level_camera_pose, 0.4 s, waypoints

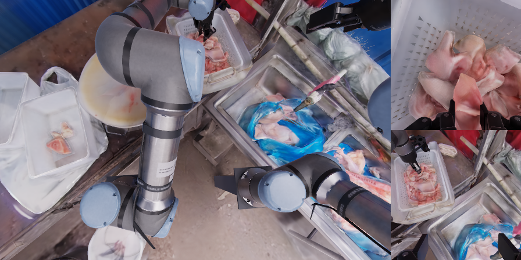R 314 321 330, -3 87 48, 100 0 7, 87. L 65 726 672, 0 100 0, 66 0 -75, 31. Camera 804, 4 97 25, 100 -4 0
R579580333497587548600500507087 L516682418500600500566500425031

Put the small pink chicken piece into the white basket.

L516683418500600500567500426055
